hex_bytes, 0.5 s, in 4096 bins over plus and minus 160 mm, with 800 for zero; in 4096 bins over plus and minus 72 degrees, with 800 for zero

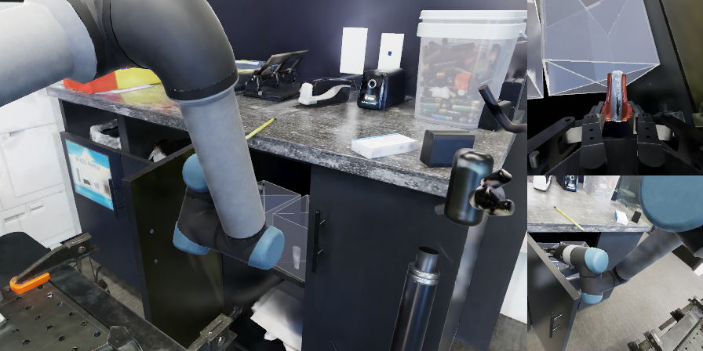R -42 410 891, 26 47 84, -92 -14 36, 26. Camera 248, 0 40 92, 100 0 0

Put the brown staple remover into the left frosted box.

8017FF7F4800800800FFC
